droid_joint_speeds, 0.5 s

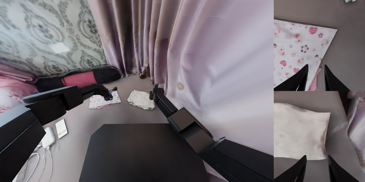R joints -18 6 32 -70 -20 -37 71, 533 -127 124, 17 -2 -99, -17 -99 -1, 39. L joints 45 -32 -82 46 44 -30 -36, 561 285 91, 9 -11 -99, -84 -54 -1, 30. Torso joints 328. Base. Camera 221 24 757, 53 1 -85, -1 -100 -1

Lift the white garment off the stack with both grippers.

[-0.11, 0.03, 0.02, 0.23, -0.18, 0.08, 0.02, 0.66, -0.12, 0.27, 0.27, 0.23, 0.25, 0.84, -0.36, 0.68, 0.000, 0.000, 0.000, 0.000]
